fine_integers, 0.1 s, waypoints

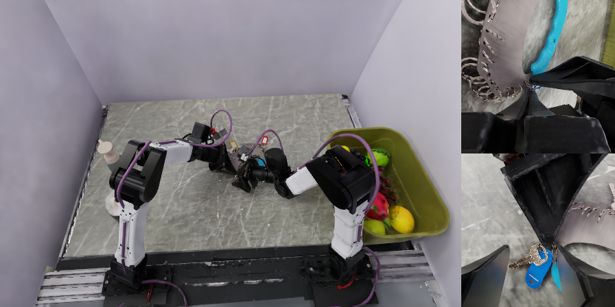R 334 -19 33, 38 84 -38, 91 -41 -1, 55. L 362 -6 35, 8 -78 -62, -20 -62 76, 2. Camera -141 19 881, 57 -2 -82, -6 -100 -2
33424,-1853,3255,-18577,-11894,-12319,5483,36215,-597,3456,22412,-1797,1981,185

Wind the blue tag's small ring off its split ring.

33885,-1509,3269,-17202,-10877,-13626,5450,35821,-1012,3102,22370,-1752,1829,0
